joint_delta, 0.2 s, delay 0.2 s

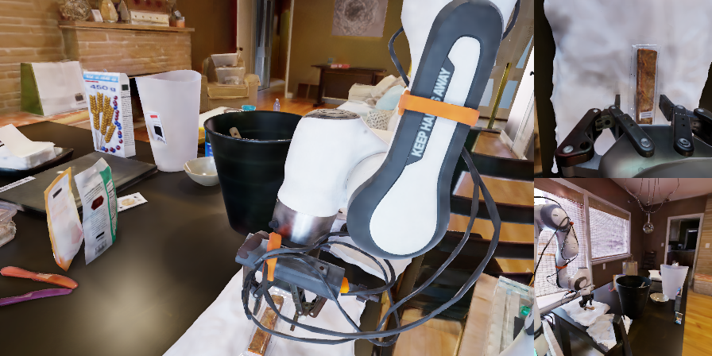R joints -8 11 25 -161 -10 179 98, 372 152 42, 11 12 -99, 94 31 14, 61. Camera 156 492 471, 53 -74 -41, -80 -60 4

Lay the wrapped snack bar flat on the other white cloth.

R494503506503502498499499
